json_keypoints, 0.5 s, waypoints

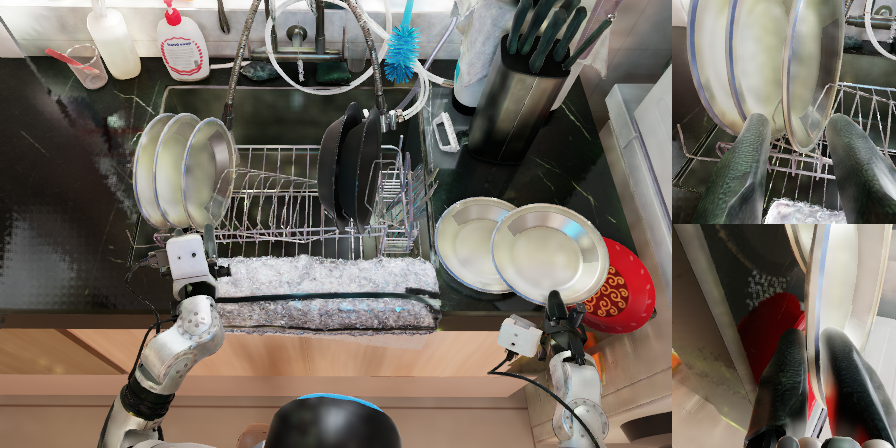R 345 -322 48, 91 -2 -42, 42 3 91, 7. L 348 259 132, 92 35 -20, 35 -94 -3, 30. Camera -5 -7 864, 48 6 -88, 13 -99 1
{"right": {"points": [236.6, -319.5, 98.7, 339.8, -322.3, 36.1, 351.0, -321.6, 60.1]}, "left": {"points": [238.5, 217.2, 155.6, 357.2, 235.7, 131.2, 339.5, 282.8, 133.0]}}

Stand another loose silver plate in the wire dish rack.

{"right": {"points": [205.0, -298.3, 198.6, 308.3, -267.8, 144.7, 316.8, -272.0, 162.3]}, "left": {"points": [205.0, 317.7, 165.0, 324.1, 335.1, 141.5, 306.5, 383.0, 143.4]}}
